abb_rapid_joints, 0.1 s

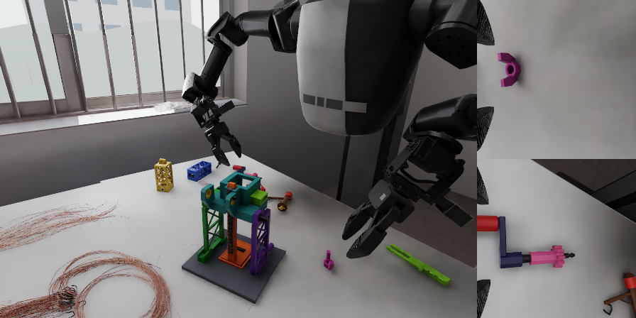R joints 115 -83 -63 -98 -5 -36 48, 96 -387 51, -27 50 -82, 93 35 -9, 78. L joints 44 42 -4 -156 179 -65 22, 212 185 67, 37 -33 -87, 77 63 8, 65. Camera 712 435 479, -57 -73 -38, -79 61 1
T_ROB_R: MoveAbsJ [115.4,-82.5,-63.0,-97.9,-4.5,-36.4,47.9], vmax, fine, tool0;
T_ROB_R: g_MoveTo 77.7;
T_ROB_L: MoveAbsJ [43.7,42.5,-4.5,-155.6,178.7,-64.9,22.4], vmax, fine, tool0;
T_ROB_L: g_MoveTo 64.7;

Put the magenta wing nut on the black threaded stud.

T_ROB_R: g_MoveTo 78.2;
T_ROB_L: MoveAbsJ [41.8,37.0,-3.9,-154.8,179.3,-67.8,25.2], vmax, fine, tool0;
T_ROB_L: g_MoveTo 63.8;
